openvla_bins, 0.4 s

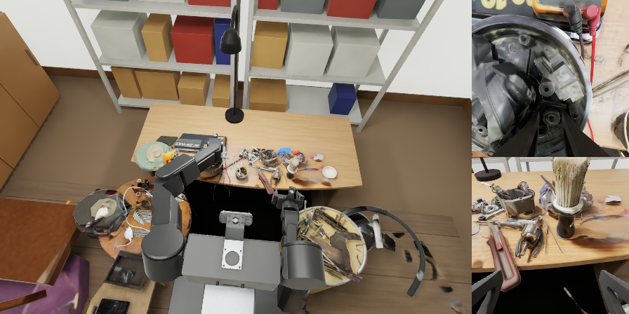R 250 173 1341, 7 -55 83, 99 11 -1, 99. L -108 16 1445, -5 45 89, 100 0 6, 24. Camera 1283, 2 -56 -83

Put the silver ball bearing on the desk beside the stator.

128 128 128 128 128 128 252 128 129 131 129 128 128 61
